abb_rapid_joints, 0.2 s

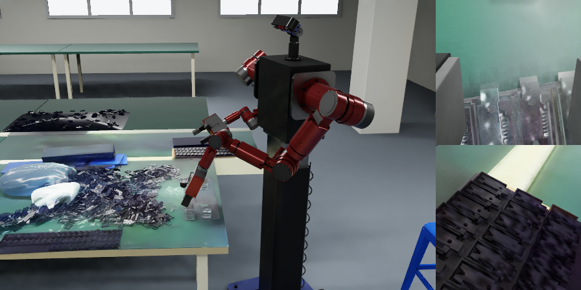R joints 51 -91 77 115 -49 -15 -154, 280 -428 94, 91 2 -41, 14 -95 28, 78. L joints -111 -114 129 -79 12 86 -16, 516 137 42, 39 -18 -90, -44 -90 0, 36. Camera 953 1674 855, -33 -88 -34, -94 35 0
T_ROB_R: MoveAbsJ [51.0,-90.8,76.8,115.3,-49.2,-14.9,-154.4], vmax, fine, tool0;
T_ROB_R: g_MoveTo 77.6;
T_ROB_L: MoveAbsJ [-110.6,-113.8,128.6,-79.2,11.7,85.9,-15.8], vmax, fine, tool0;
T_ROB_L: g_MoveTo 36.3;

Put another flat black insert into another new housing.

T_ROB_L: MoveAbsJ [-116.1,-113.4,127.9,-69.0,9.1,75.5,-17.2], vmax, fine, tool0;
T_ROB_L: g_MoveTo 36.7;
